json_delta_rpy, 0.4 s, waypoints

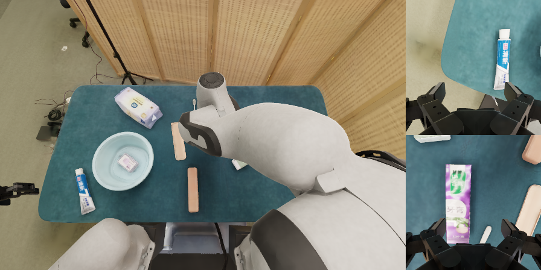R 479 -32 119, 0 -1 -100, -45 89 0, 83. L 152 586 204, 0 0 -100, 42 -91 0, 85. Camera 152 -23 857, 37 2 -93, 6 -100 0

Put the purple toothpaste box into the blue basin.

{"right": {"position": {"x": 12.8, "y": -31.3, "z": -15.1}, "rotation": {"roll": 0.5, "pitch": -0.2, "yaw": -1.7}}}
